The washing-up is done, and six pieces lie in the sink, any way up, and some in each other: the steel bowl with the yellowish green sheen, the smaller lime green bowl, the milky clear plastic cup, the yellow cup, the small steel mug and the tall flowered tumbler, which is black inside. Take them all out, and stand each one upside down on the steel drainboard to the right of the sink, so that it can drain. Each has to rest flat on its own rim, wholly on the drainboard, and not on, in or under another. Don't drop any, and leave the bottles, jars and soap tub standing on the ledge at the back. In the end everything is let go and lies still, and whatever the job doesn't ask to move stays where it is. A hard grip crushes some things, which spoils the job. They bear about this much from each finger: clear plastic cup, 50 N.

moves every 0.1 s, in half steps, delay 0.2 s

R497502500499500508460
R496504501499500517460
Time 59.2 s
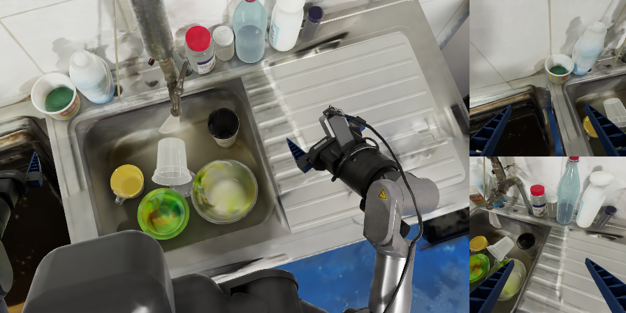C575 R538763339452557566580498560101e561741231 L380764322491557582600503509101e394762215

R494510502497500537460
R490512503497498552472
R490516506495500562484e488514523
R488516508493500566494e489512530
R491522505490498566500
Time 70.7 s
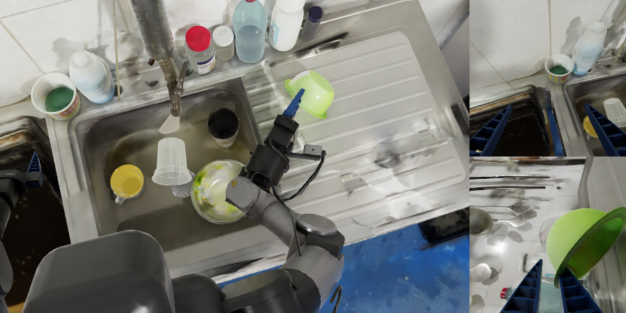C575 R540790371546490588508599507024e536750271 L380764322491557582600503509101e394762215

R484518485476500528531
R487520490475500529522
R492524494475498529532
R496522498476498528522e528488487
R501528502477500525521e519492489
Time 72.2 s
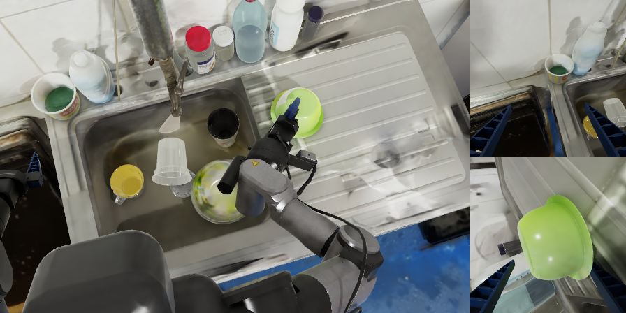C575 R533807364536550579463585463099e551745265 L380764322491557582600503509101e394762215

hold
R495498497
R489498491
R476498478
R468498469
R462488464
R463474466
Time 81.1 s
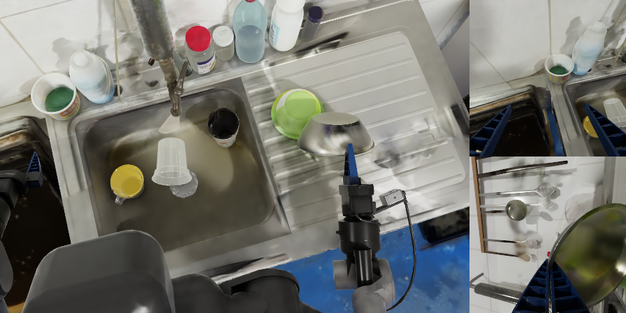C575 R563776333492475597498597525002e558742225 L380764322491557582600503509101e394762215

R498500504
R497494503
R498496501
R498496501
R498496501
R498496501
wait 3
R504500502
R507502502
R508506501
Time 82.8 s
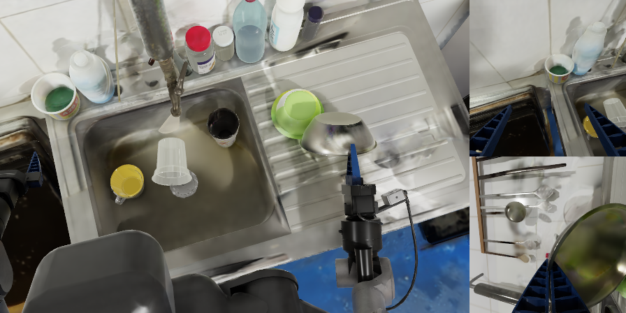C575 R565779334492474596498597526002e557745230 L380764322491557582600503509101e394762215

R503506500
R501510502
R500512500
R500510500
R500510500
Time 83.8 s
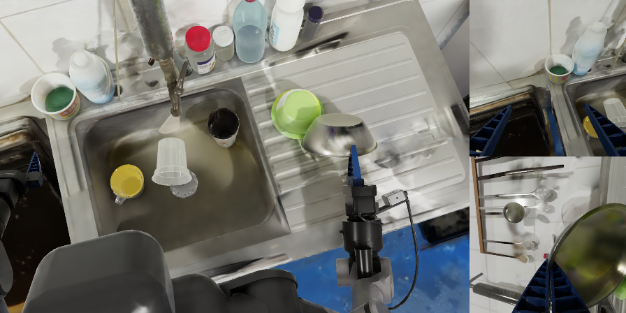C575 R566782334492473596498596527002e555747234 L380764322491557582600503509101e394762215

R499518498
R500500500500500500498
hold
hold
R503504497
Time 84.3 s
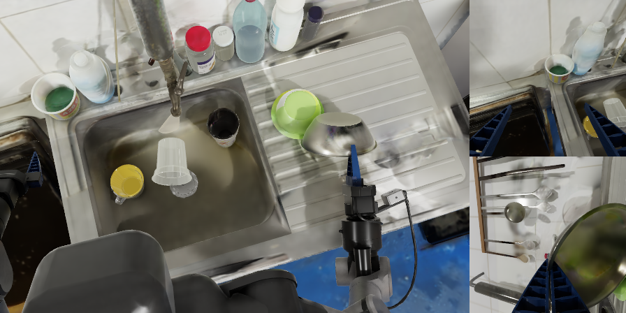C575 R566782335492472596498596528002e554747235 L380764322491557582600503509101e394762215

R504502499
R503502500
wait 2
R501504492492500499514
R501504483483500499510
R503508469477500498525
R504512465475500498518
R503520463469500497530
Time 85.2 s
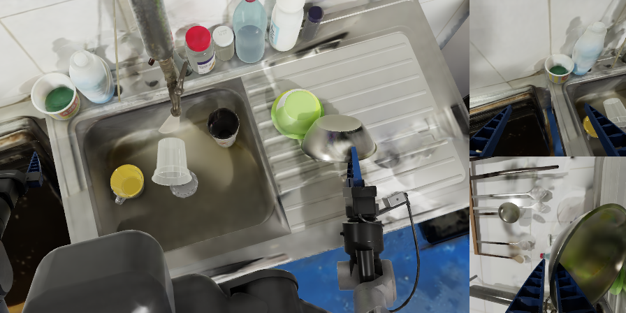C575 R566783333492478597498598522012e557745231 L380764322491557582600503509101e394762215

R503524466465500499521
R501530470461500497532
R502532475459500495522
R500534482459500498531
R499536490459500498522
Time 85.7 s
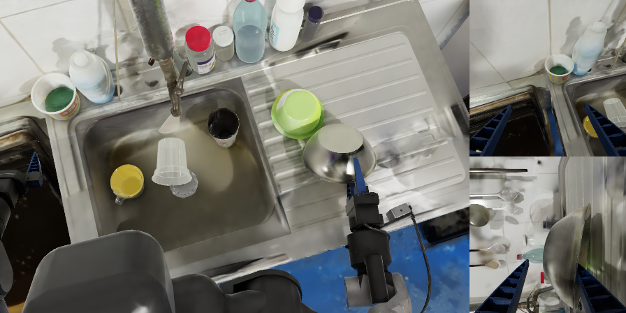C575 R567790325493512599501599488063e565731216 L380764322491557582600503509101e394762215

R497538497461498497521
R497542500463498497512
R498540501472500498506e504500507
R498536501477500498500
R498524491489500499500
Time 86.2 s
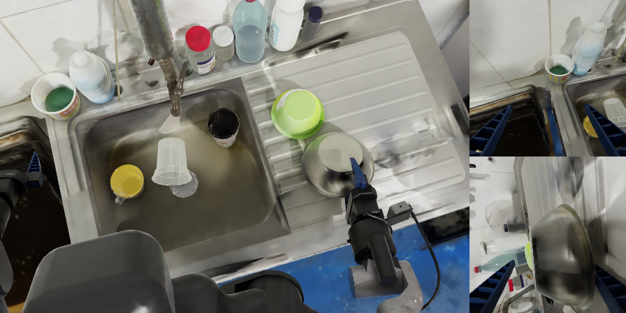C575 R567802323493547588504588453099e569722214 L380764322491557582600503509101e394762215

R497510481
R499506483
R501504492
hold
hold
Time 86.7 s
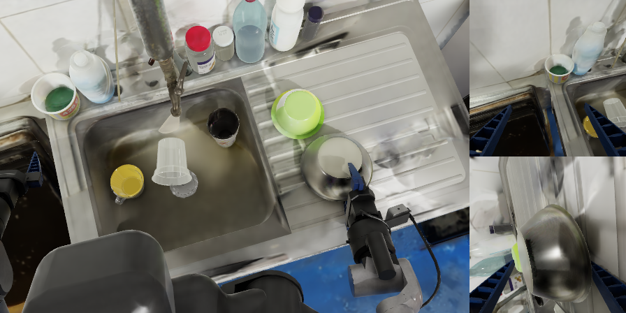C575 R567806320494553584504585447100e569722214 L380764322491557582600503509101e394762215

R501500492
R501500486
R501502470
R502500459
R503490451
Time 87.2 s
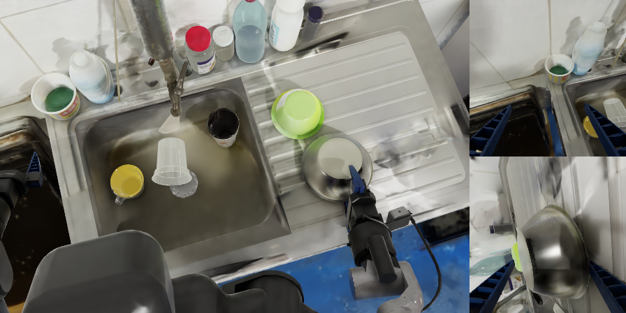C575 R568806318494553585505585447100e569721213 L380764322491557582600503509101e394762215

R503478448
R491464471496502508500
R481456493493502514500
R453458534486504527500
R433470560478506539500
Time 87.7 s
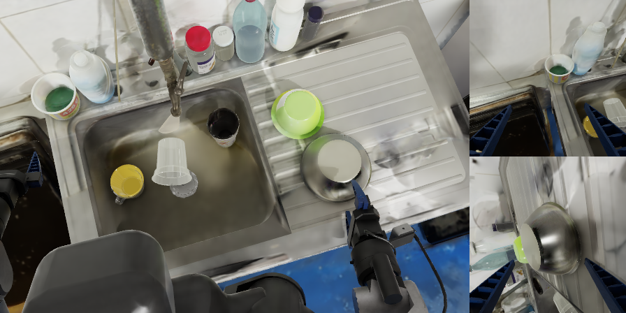C575 R567801309492554584501584446100e570714208 L380764322491557582600503509101e394762215

R407476582478508545500
R397488585475510548500
R383496578475514548460
R378502569472516542460
R369504562474520540460e465598564
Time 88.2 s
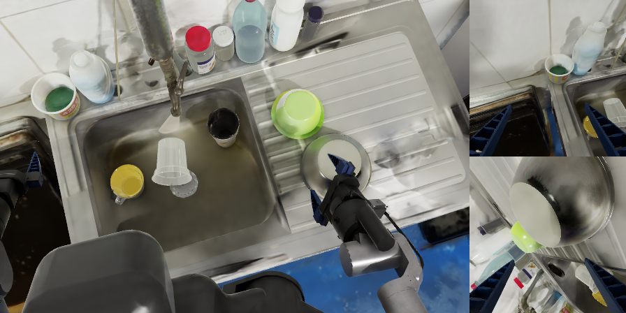C575 R550797322479565573469566432100e574714217 L380764322491557582600503509101e394762215

R363508558473520539473e462586579
R361514547473522536486
R363514548477526535495
R363518543486532530500
R368520539491538523500
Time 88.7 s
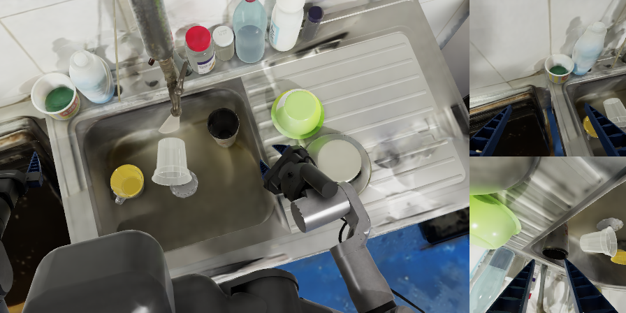C575 R519801335468574559437529428041e564738232 L380764322491557582600503509101e394762215

R387524530493532516500
R408526531498524510500
R447524524500514506500
R469518516500504506500
R492510509e506498516
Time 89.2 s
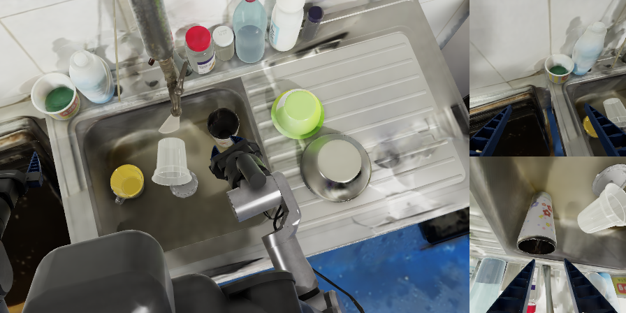C575 R490809345473574562414511450041e536758240 L380764322491557582600503509101e394762215

R495502504e512496511
hold
hold
hold
hold
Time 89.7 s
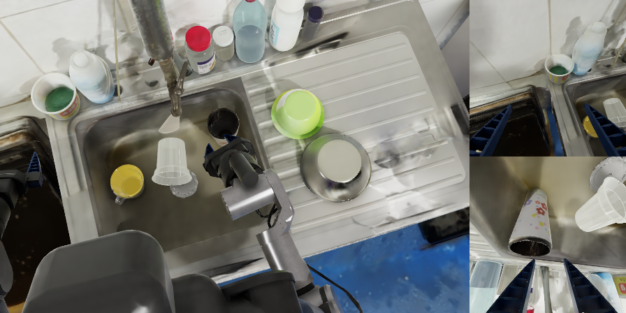C575 R488810347473573562413509451041e534758242 L380764322491557582600503509101e394762215

R493512511
R487526519500500497500
R477540532503500497500 Le461492488
R470548541505498496500 Le450488485
R475546539e485498547
R479538534e493496548
R489526527 Le450484487
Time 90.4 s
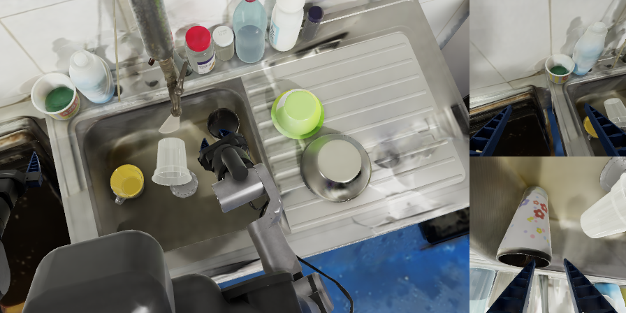C575 R484819354474573564414512451041e529759248 L380764322491557582600503509101e388760213

R491518518 Le439480484
R495508510501500502460
R496502501500500503460
R497500500498500501474
R500500500500500500494
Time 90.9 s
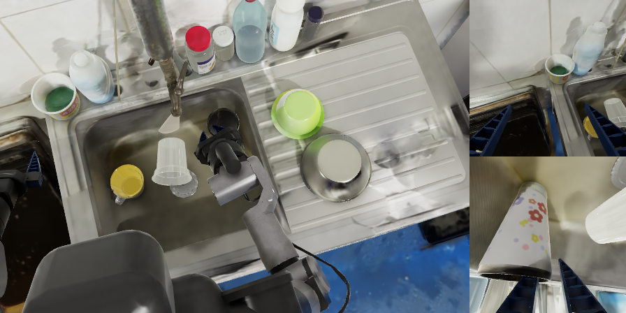C575 R481825359474572564414513451016e527759255 L379764322491557582600503509101e383759212

R500500500500500500494
R500500500500500500494
R500492500
R500484500
R499468490500494497494 L520506502499508498460
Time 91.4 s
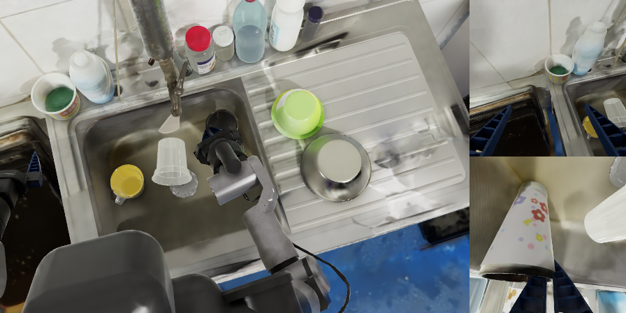C575 R481824359474572564414512451006e528759254 L380764322491557582600503509101e381758211

R502458477499490493495e537490495 L541512502499514496460e474488494
R497454447501474486495e561484485 L580524505498528494460e472488492
R492454420500458479495 L610534506496542493472
R477456396501446476495 L633538508497548490485
R461452389503438476495 L638538509497550490495
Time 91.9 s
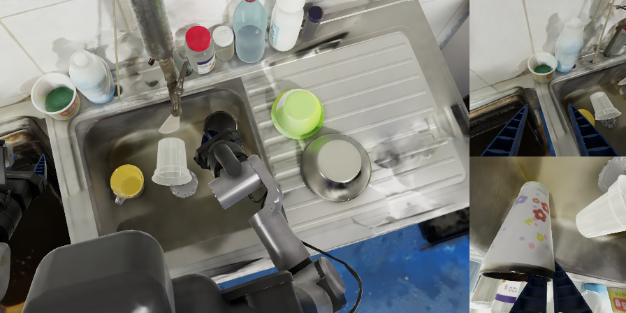C575 R481815351471575560423518439006e536756253 L392768323506558581600499493050e378756211

R444448393505436478495 L644540509497552490500
R434444404507436478495 L640540510497552490500
R430440423506442476495 L633536508497548490500
R431440440506448474495 L626532509498546491500
R445450466506464479495 L593524508498534494500
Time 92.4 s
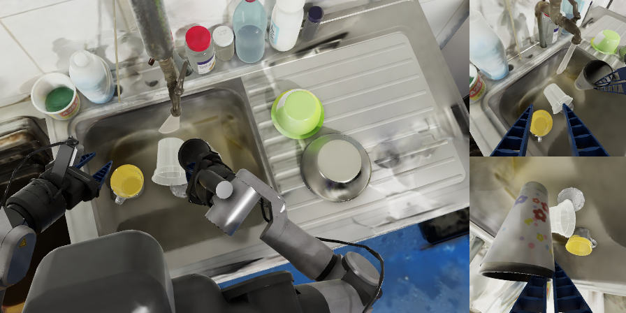C575 R469803324460581542472533410006e549749255 L429778325547558567585488449041e377756219

R460464481504476486495 L560514506499520496500
R479480494502488493495 L528504505500510497500
R490490501 L510500502
hold
hold
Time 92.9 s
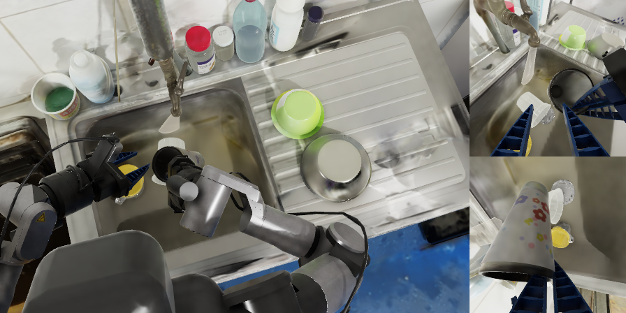C575 R459795317463586535499537407006e545748267 L446783326564556553571484432041e379755229

hold
L509506508503502503500
L520514512501504504500
L535522517501506504500
L541528523502506506500
L538526523
L531522521
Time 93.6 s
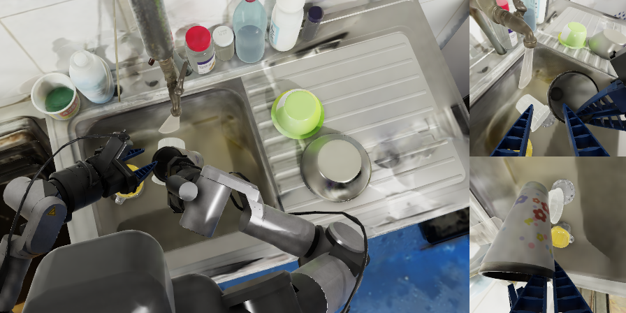C575 R459795317463586535499537407006e545748267 L451787329563557552570486430041e382755233

L520516517e501492520
L515512511e491490518
L505506506501500502460
L503502500500500500460
L500500500500500500475
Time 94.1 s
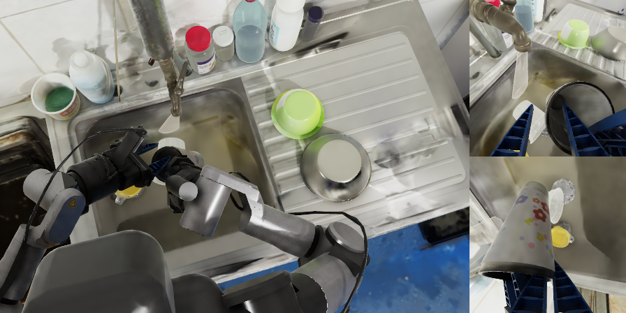C575 R459795317463586535499537407006e545748267 L457791333563557552569488429033e385754239

L498502501500500500494
L498502501500500500494
L498500501500500500494
R500500500500500500523 L498500501
R500500500500500500523
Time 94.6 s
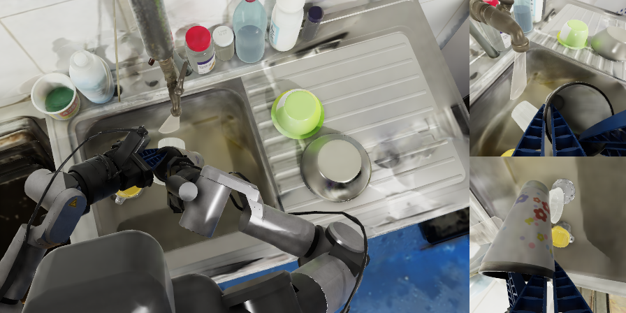C575 R459795317463586535499538407006e545748267 L458791333564557552569487429007e385754239

R503500500500500500516
R502500499
R500500500
hold
hold
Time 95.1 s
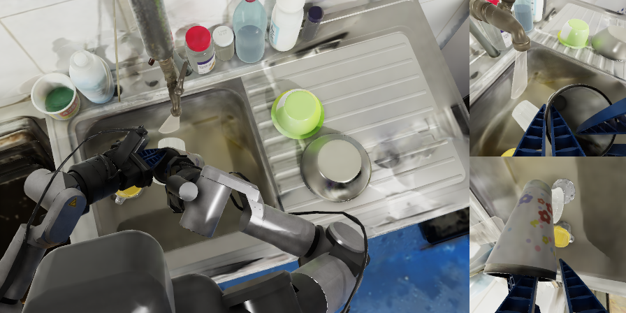C575 R459794317463586535499538407027e545748267 L457792333564557552569487429005e385754239

R505492496
R509482492
R519458489498498504500
R527440488497494505500
R541422505493488516500 L500494497502502490496e480494496
R548414520488484529500 L499488496504504480496e473494489
R571420550485492541540 L491482489507506465496
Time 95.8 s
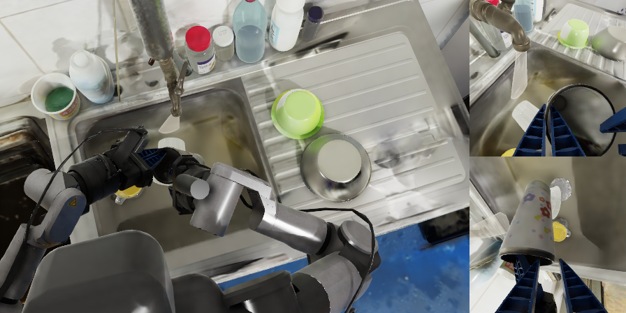C575 R463785314457585530502534406027e551743267 L458791333565556552569486428005e385754238

R584432565480500551540 L491470484510508447496
R590474563487500550540 L484472485508508441496
R584508552497496549539 L488470486507508437496
R566552522507488542526 L492476491504504452496
R553576507518480534511 L493486495501502470496
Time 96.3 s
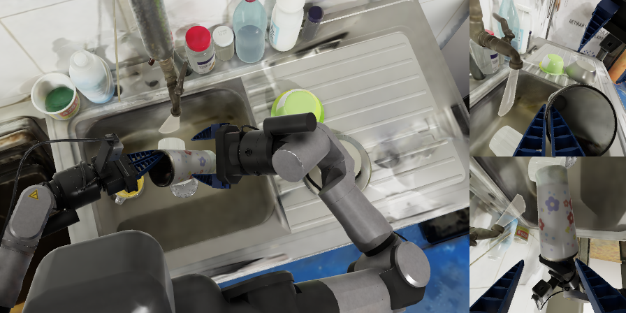C575 R478769324423562514502525403080e565733260 L457782329585520548552470420005e383755234

R533566496515482524500 L497492497501502486496
R518546500510488515500
R507518502506494508500 Le488496502
R500504503 Le487496500
L500506497
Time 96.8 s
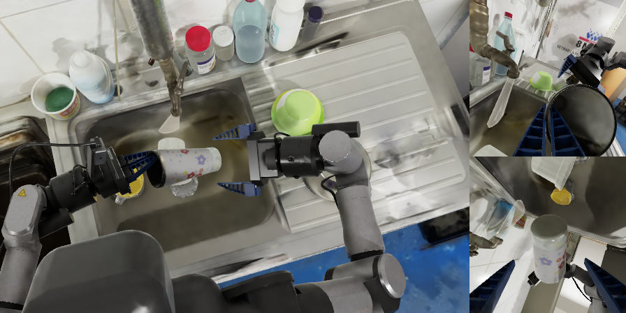C575 R488783325410542508510538408098e558742257 L456780328588502547544462419005e389757234

hold
hold
hold
hold
hold
